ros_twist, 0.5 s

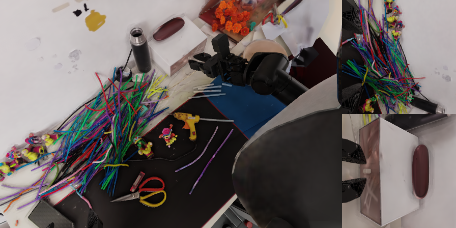R 450 -202 54, 82 -2 -57, -3 -100 0, 27. L 264 446 223, 73 -31 -61, -39 -92 -1, 92. Camera 159 195 754, 23 -21 -95, -68 -73 0

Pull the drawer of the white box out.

right_twist: {linear: {x: 0.027, y: 0.003, z: -0.020}, angular: {x: 0.01, y: 0.01, z: 0.01}}
right_gripper: {position: 0.000}
left_twist: {linear: {x: 0.000, y: 0.000, z: 0.000}, angular: {x: 0.00, y: 0.00, z: 0.00}}
left_gripper: {position: 0.092}
